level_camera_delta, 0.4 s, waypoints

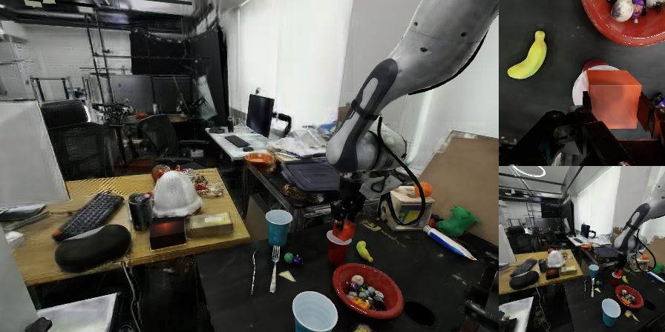R 304 435 647, 1 100 -1, -85 0 -53, 47. Camera 592, 0 35 94, 100 -1 0

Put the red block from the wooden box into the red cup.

R496504512501502501489
